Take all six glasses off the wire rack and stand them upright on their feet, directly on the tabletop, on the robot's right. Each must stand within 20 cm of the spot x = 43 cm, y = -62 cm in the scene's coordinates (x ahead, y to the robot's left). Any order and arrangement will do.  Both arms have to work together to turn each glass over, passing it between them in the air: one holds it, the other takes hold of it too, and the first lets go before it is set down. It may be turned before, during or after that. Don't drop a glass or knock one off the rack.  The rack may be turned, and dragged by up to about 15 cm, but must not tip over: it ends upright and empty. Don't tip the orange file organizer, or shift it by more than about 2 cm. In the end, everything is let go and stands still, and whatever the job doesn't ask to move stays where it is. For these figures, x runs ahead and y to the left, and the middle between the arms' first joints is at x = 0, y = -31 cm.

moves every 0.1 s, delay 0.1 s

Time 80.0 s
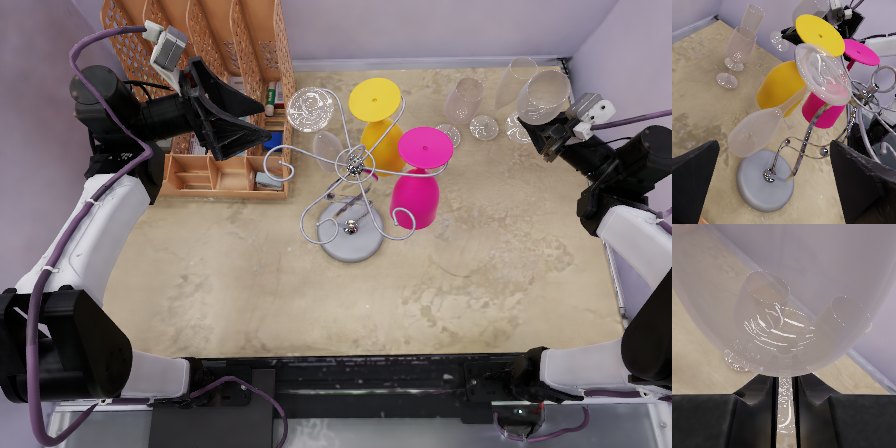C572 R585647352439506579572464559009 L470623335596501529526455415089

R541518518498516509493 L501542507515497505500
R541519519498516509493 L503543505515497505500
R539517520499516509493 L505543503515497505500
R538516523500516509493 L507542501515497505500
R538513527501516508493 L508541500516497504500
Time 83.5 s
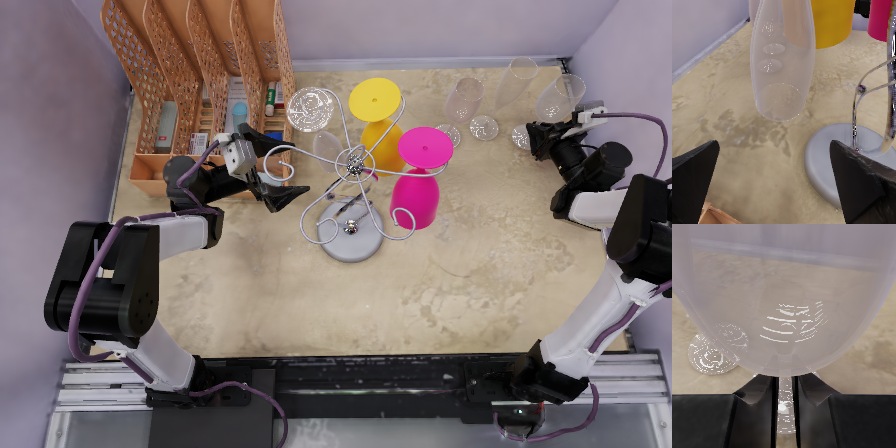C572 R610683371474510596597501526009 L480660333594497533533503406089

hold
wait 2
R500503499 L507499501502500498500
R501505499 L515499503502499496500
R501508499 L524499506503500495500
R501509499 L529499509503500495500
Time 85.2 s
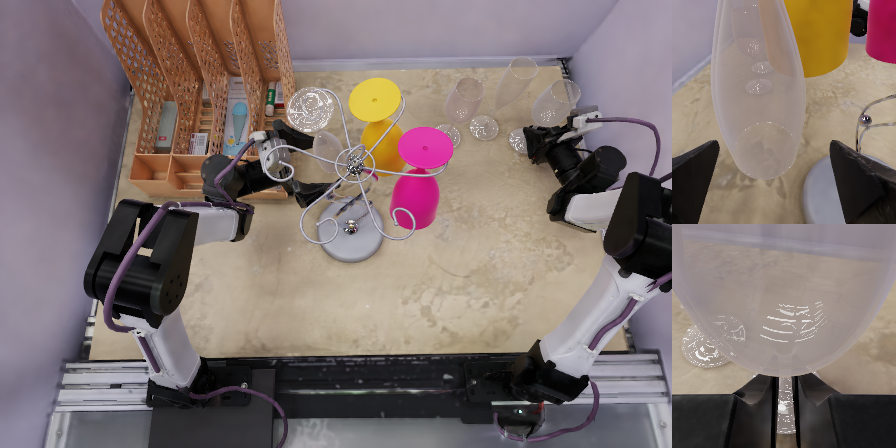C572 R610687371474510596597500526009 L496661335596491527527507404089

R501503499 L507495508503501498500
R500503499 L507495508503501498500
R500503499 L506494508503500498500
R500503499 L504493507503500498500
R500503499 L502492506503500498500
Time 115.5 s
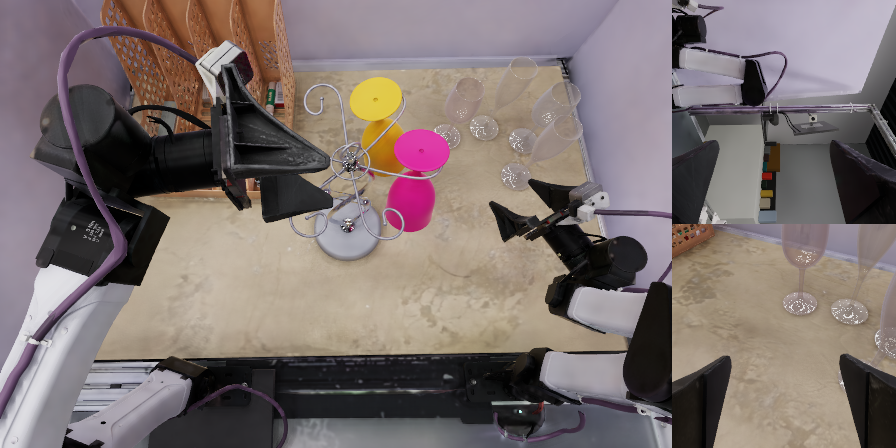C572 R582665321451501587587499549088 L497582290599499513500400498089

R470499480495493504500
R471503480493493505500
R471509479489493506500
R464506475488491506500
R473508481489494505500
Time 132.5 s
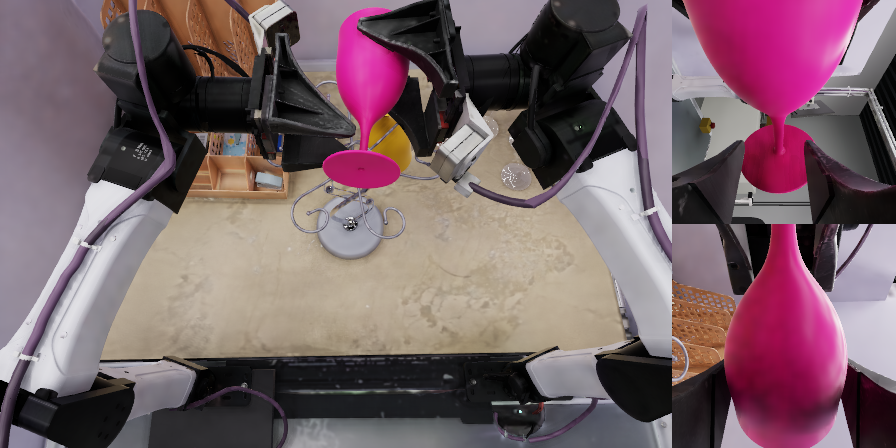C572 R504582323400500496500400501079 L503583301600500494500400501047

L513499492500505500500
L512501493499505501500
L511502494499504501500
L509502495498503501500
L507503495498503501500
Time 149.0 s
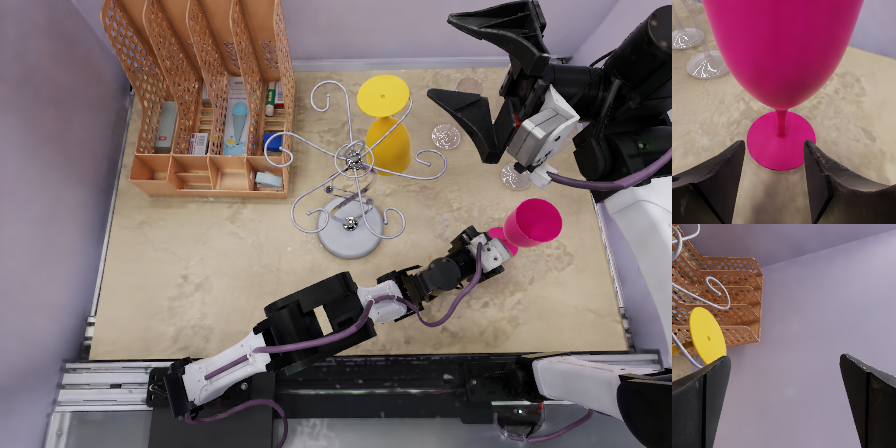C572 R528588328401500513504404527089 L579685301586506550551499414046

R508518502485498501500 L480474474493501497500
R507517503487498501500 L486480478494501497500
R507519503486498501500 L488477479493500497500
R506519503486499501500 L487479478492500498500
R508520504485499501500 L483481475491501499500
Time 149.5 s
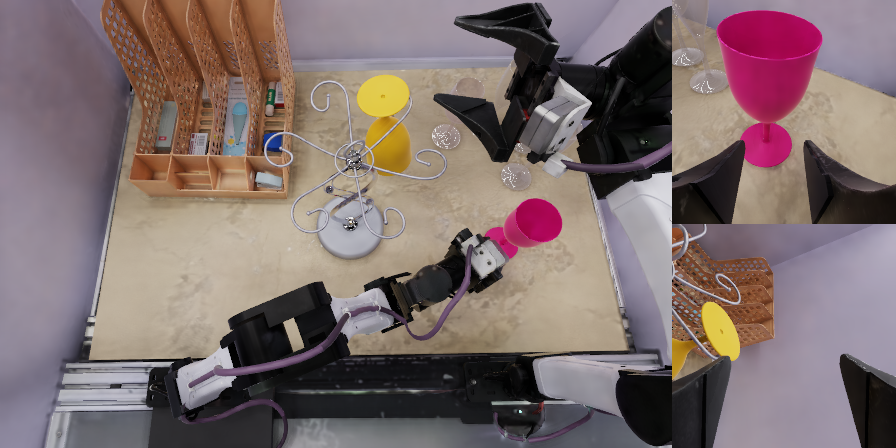C572 R531590329401500513505408538089 L574670293587502548548491413046

R506517503487499501500 L486487479492500500500
R506519504487499501500 L487485480492500500500
R505520503486499501500 L487489479492500502500
R506521504485499502500 L484491476490500503500
R506519503487499501500 L487494480492499503500
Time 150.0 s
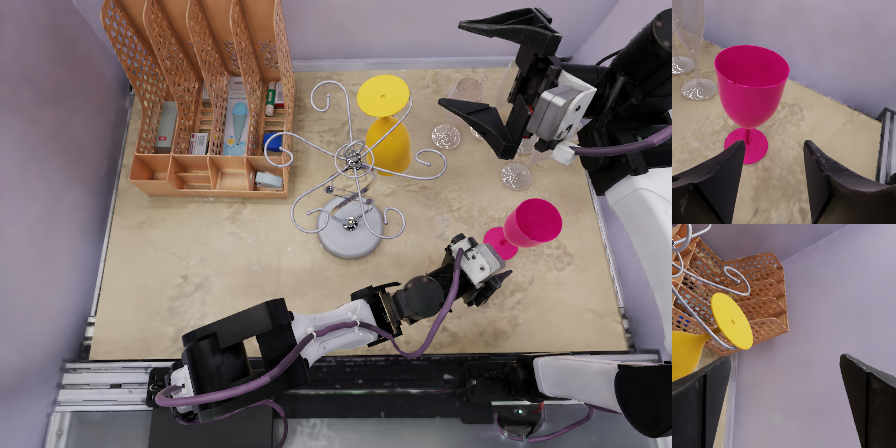C572 R533594331401500514507413549089 L568657286589500546545481413046

R505519503487499501500 L487491480492499502500
R505519502487499501500 L487492480491499503500
R505520502486499502500 L484493478490500505500
R504519501487498501500 L488497481492500505500
R504520501487498501500 L487494482491500504500
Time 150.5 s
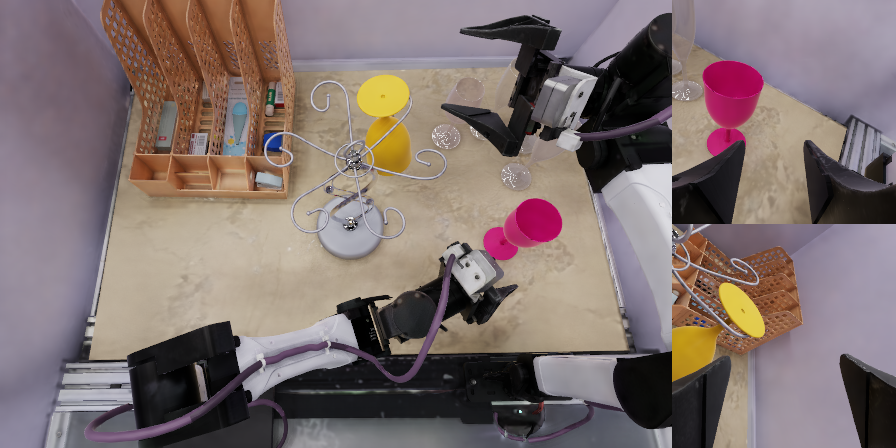C572 R536598334401500515509420559089 L564643277589498545543472414046

R503520501487499501500 L487497482490499505500
R504521500486499502500 L485498479489500506500
R503519500487499502500 L488501483491500506500
R503520500487499502500 L486498484491500505500
R502520500487499502500 L485499487489500505500
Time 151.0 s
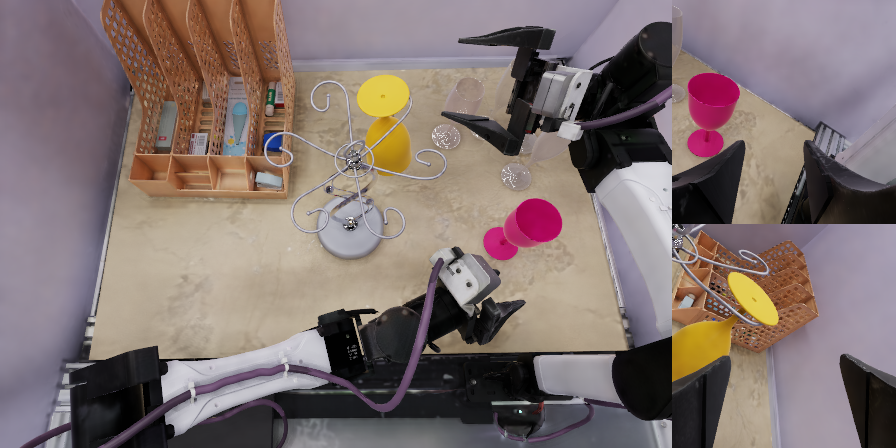C572 R537603335401500515510427568089 L558629270590497543539463415046

R502522499486499502500 L484497485488501505500
R502519499488499501500 L487500487490501505500
R502520499488499501500 L486497489489501504500
R502520498487499501500 L485496491487502504500
R502524498485499502500 L482492492485503503500
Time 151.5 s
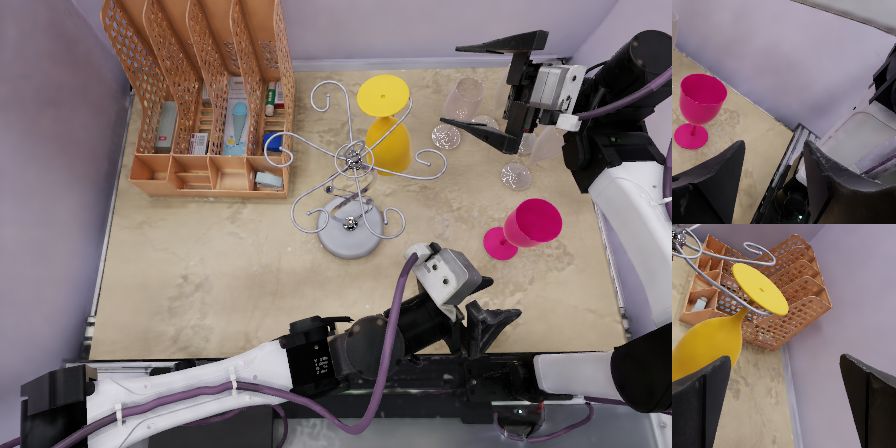C572 R538608336401500516512435575089 L551619266591498542536453419046

R501522498487499501500 L486492494488503503500
R501522498487499501500 L484487499487504501500
R501521497487499501500 L483487506485504500500
R501524496485499502500 L478487511483505500500
R501522497487499502500 L485493507486504501500
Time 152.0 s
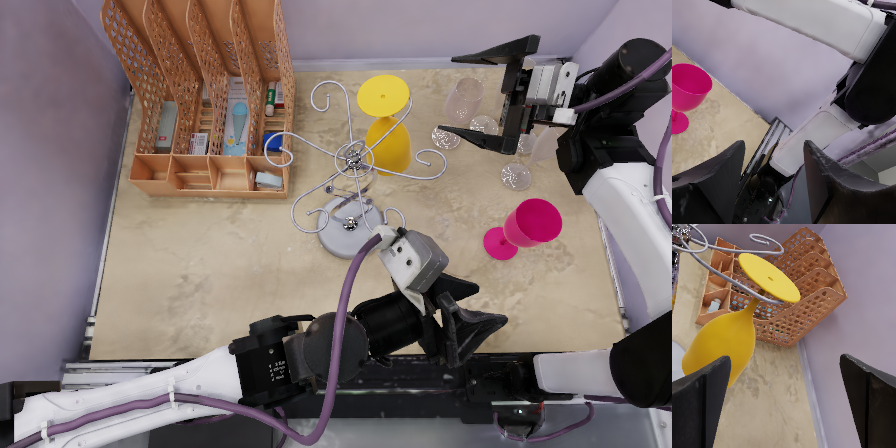C572 R538613336401501516513444582089 L542609264592499538530440426046

R501523497487499502500 L485491507486506500500
R500521497487499502500 L484493509484507500500
R500522496486500502500 L481495515482508501500
R500525496485500502500 L476491519480508500500
R500526496484500502500 L476489516480510499500
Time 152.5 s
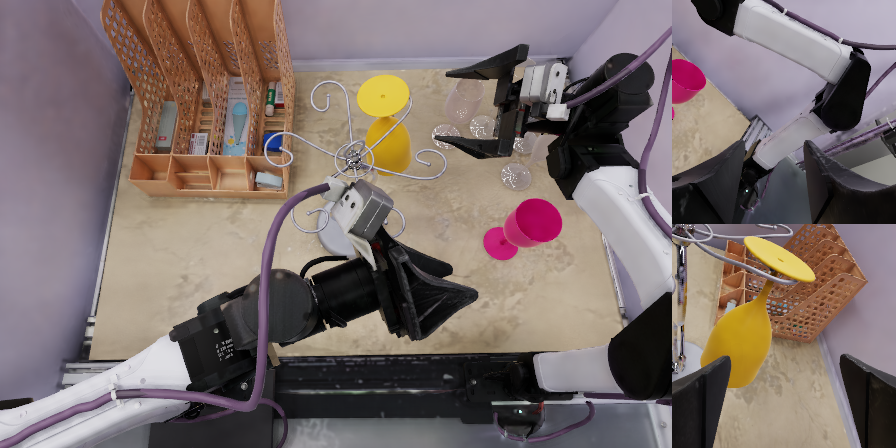C572 R538619336401500516514457589089 L531600270594499535523427435046

R499525496485499502500 L479492514480510499500
R499525496485499502500 L479495515479511499500
R499525496485499502500 L478496517478512499500
R499524495485499502500 L479497517479512499500
R499524495485499502500 L478496519478512499500
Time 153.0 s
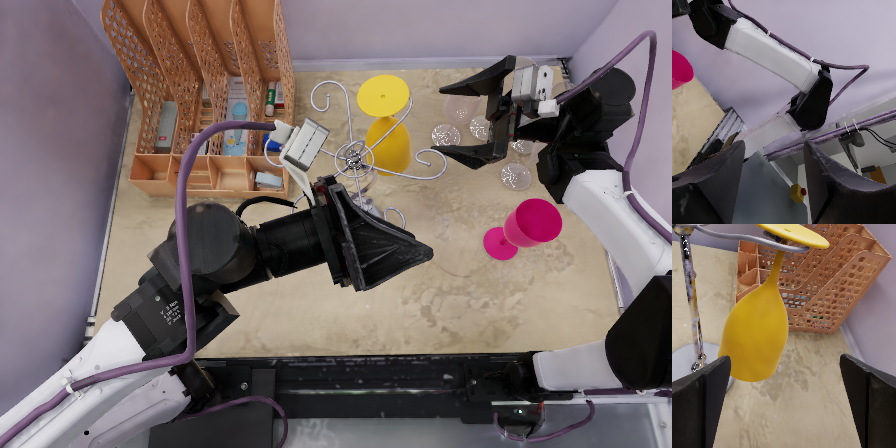C572 R538627336401501516515471595089 L519593279596498529513414450046

R499525494485499502500 L478496519477513499500
R499523494486499502500 L480498520478512500500
R500524494485499502500 L479500524476512500500
R500523494485499502500 L478501525475512501500
R501523494486499502500 L477500526476511501500
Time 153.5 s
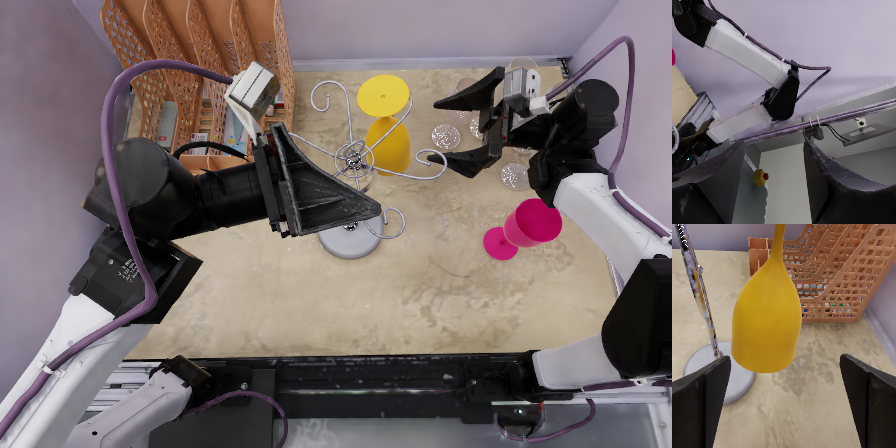C572 R537634335401501516515487598089 L507586286598497521504406467046

R501522494486499502500 L480499525477511501500
R501521495488498502500 L485501521479511501500
R501518495489498501500 L489503519480510501500
R501516495491498501500 L491505519482509501500
R501513494492498501500 L493506519484507501500
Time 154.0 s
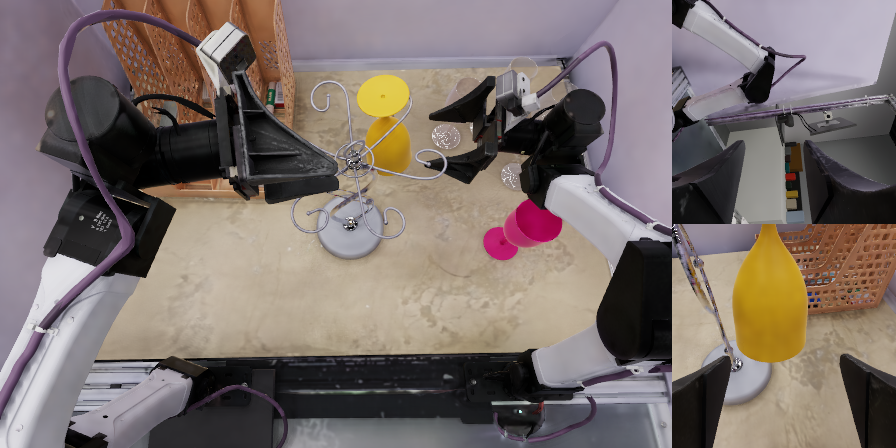C572 R537640335401501515515500599089 L498582292599498512500401485046

R501511494493498501500 L496507517487505501500
R499512494493498501500 L502507516490504502500
R497512494494497501500 L506507516492504502500
R495512494494496500500 L509506518492505502500
R493513494494496500500 L510510519491505502500
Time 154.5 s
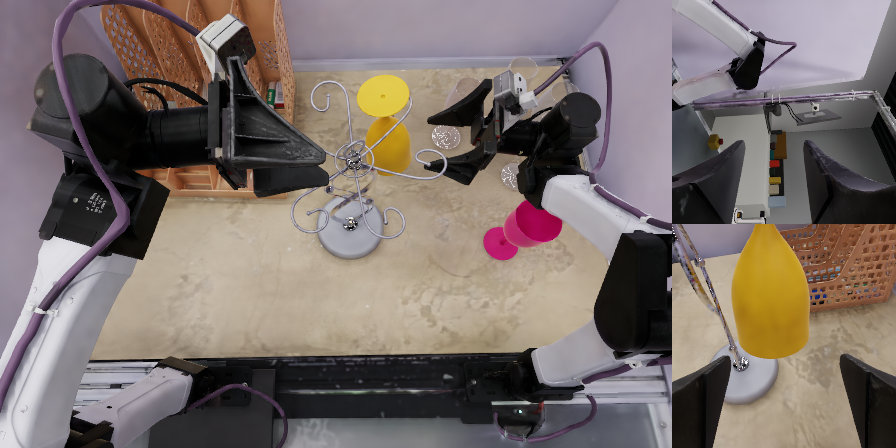C572 R537642335401501514514506599089 L496580293600498506498400492046

R491512494494495500500 L511512519490505502500
R492510494495496500500 L510513517491504502500
R493508494496496500500 L509511515493503502500
R493504494497496500500 L508510513494502502500
R494502494498497500500 L507510512495501502500
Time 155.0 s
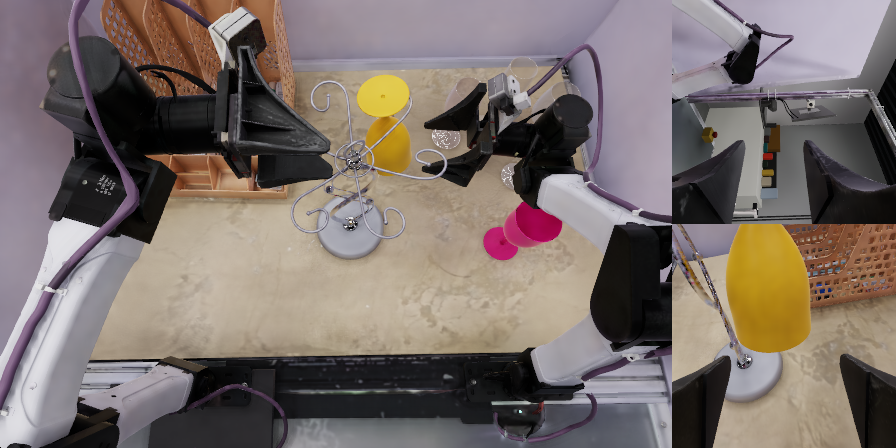C572 R537645335401501513513510599089 L497580295600498502499400496046

R494502494498497500500 L507511513494501502500
R494502494498497500500 L507512513494501502500
R495502495498497500500 L506512512494501502500
R497502496 L504509509495500501500
R499501498 L502504503
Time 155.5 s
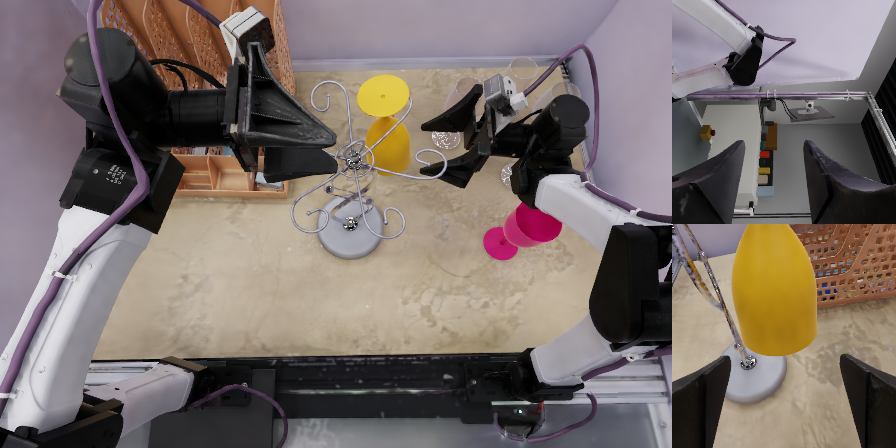C572 R536645334401501511511511599089 L498582298600500501500400500046

hold
hold
hold
hold
hold
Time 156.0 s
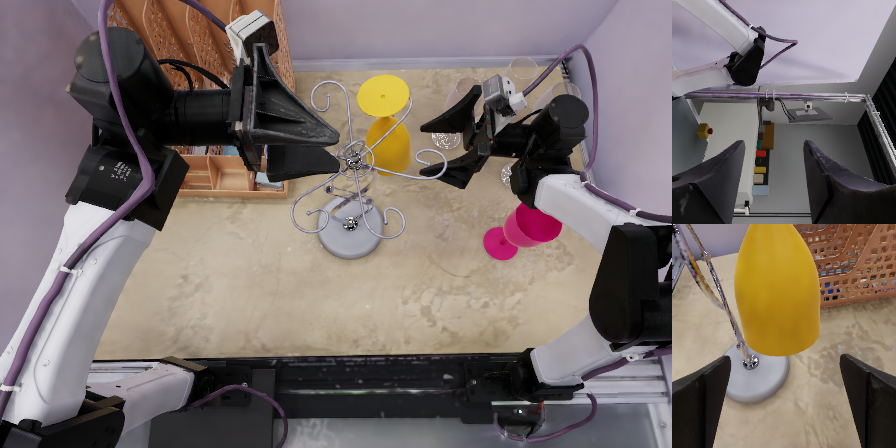C572 R535645334401501510510511599089 L499583299600500501500400502046

hold
hold
hold
hold
hold
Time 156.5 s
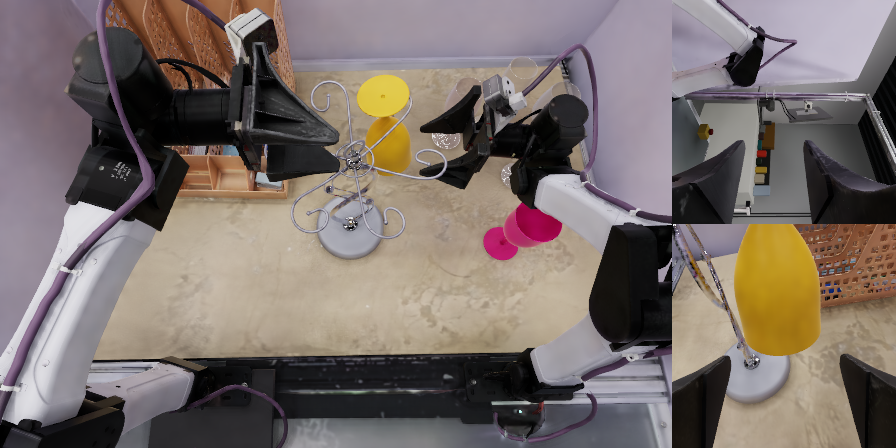C572 R535645334401501510510512599089 L499582298600500501500400501046

hold
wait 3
R492500500501499500500
R485500500501497500500
R475500500501495500500
R470498502502494500500
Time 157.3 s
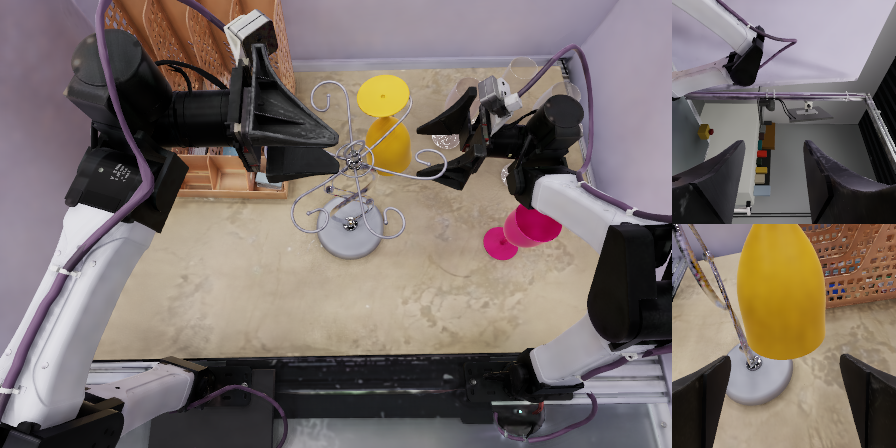C572 R533646333400501508508513599089 L499582298600500501500400501046

R478496504503496500500
R481496505503497500500
R484496506504498500500
R483497506504498501500
R486497505504498501500
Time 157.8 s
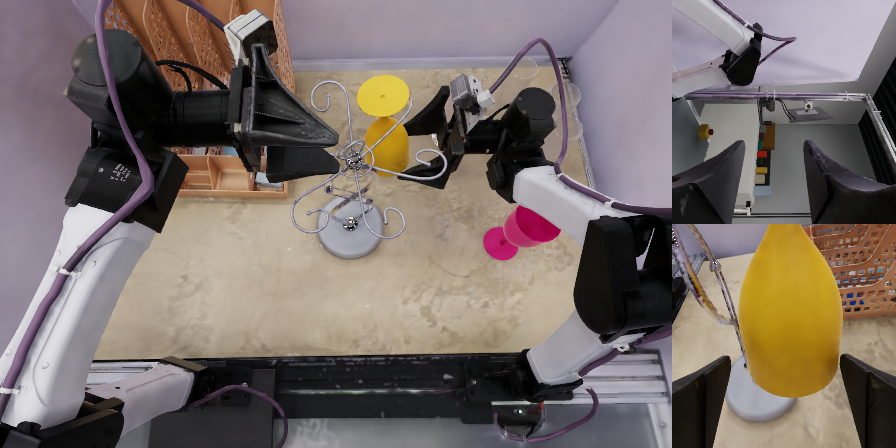C572 R524646332400501499500513599089 L499582298600500501500400501046

R488497504504499501500
R491494505505499501500
R491491505506499501500
R490492505506499501500
R492494505505499501500
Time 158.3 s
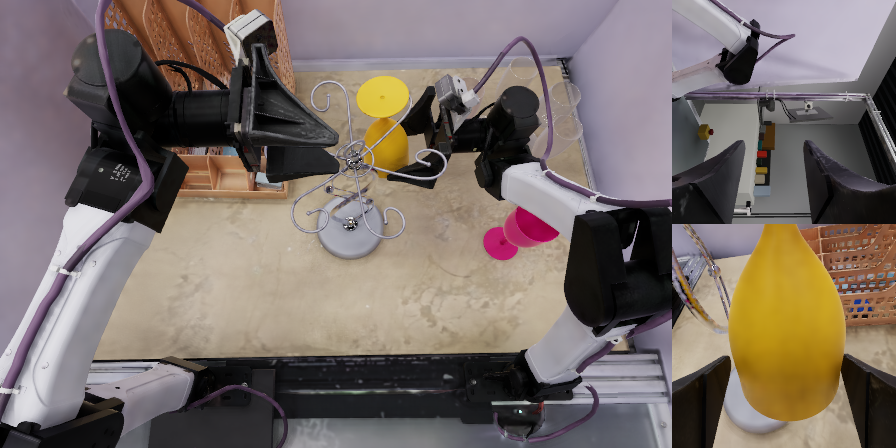C572 R519647332400501495496513599089 L499582298600500501500400501046

R492495505505499501500
R492495505504500501500
R494494504505500501500
R496493504505500501500
R498493505505501501500
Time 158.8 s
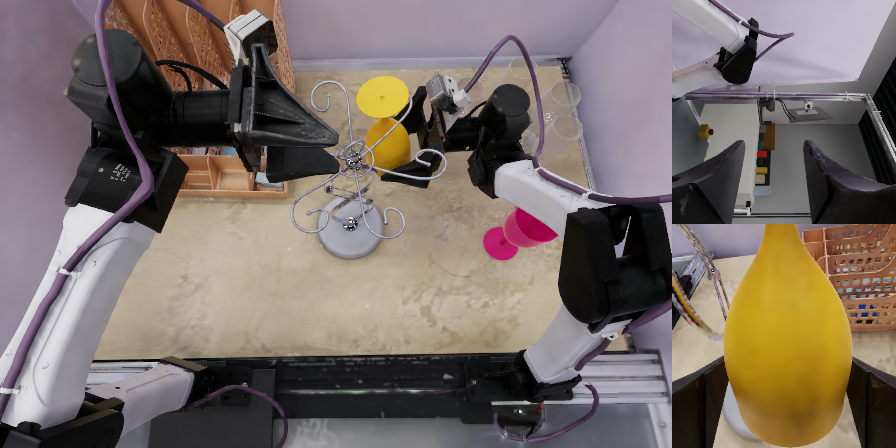C572 R516647332400501493493513599089 L499582298600500501500400501046

R499493505505501501500
R499494504504501501500
R500494505504501501500
R500494504504501501500
R500496504503501500500
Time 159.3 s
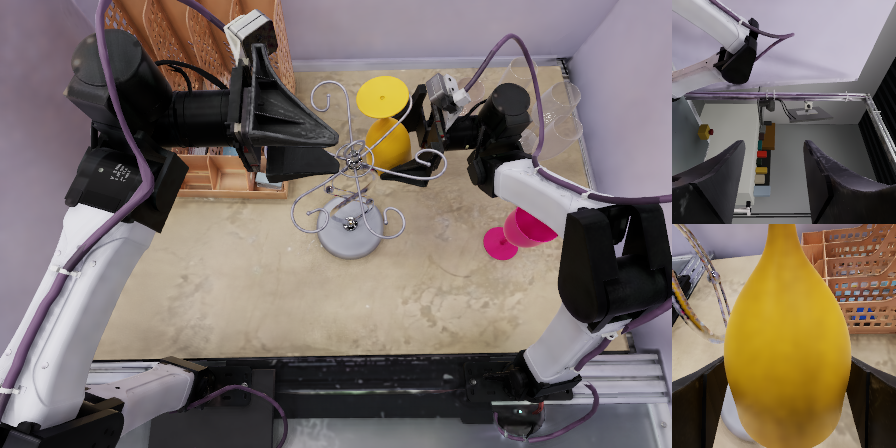C572 R516646332400501493493510599089 L499582298600500501500400501046

R500498502
hold
hold
hold
hold
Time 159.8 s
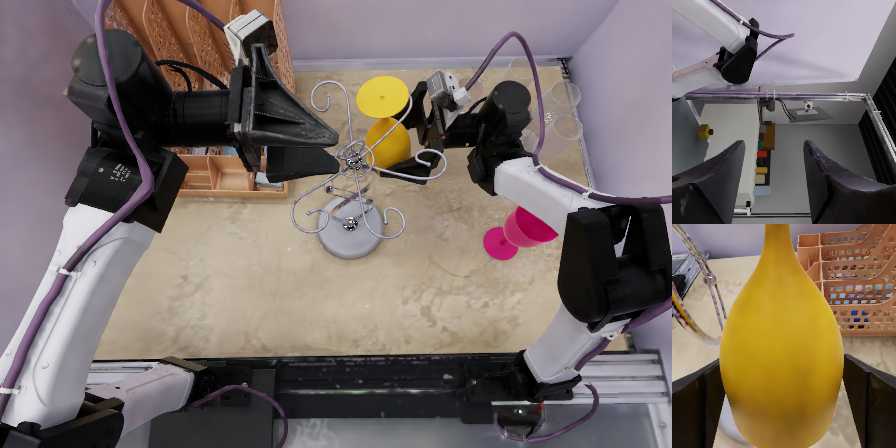C572 R516646333400501494494509599089 L499582298600500501500400501046

R500498499
R500498499
R500497499
R500496499
R500496499
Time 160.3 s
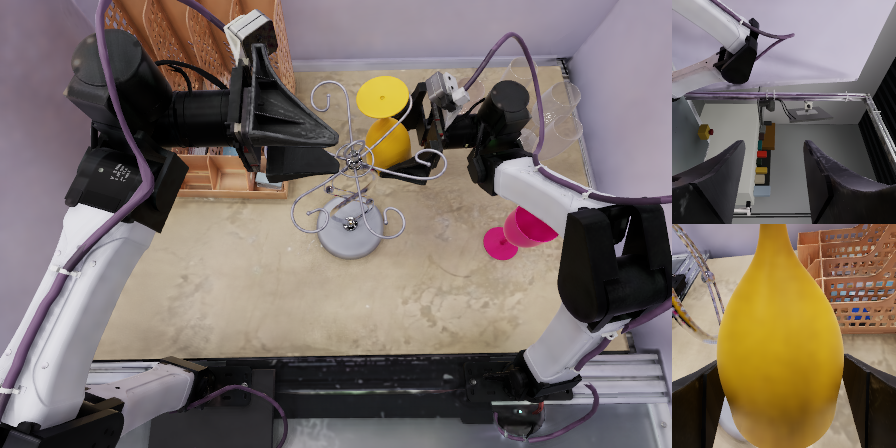C572 R516647333400501494494510599089 L499582298600500501500400501046

R500496499501500501460
R500496499501500501460
R500496499501500501460
R500498499501500500460
R500499499501500500460
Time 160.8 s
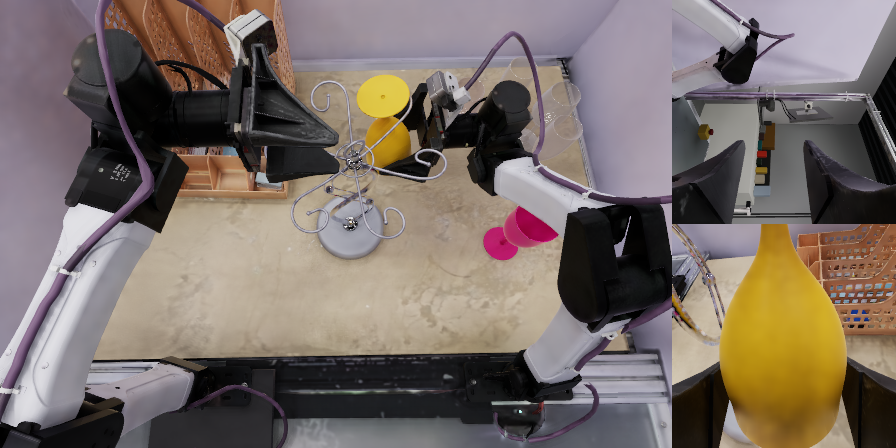C572 R516646333400501494494509599081 L499582298600500501500400501046

R500495501503500500490
R499490504505500500490
R498484506507499500490
R497478509509499500490
R497480507509499500490
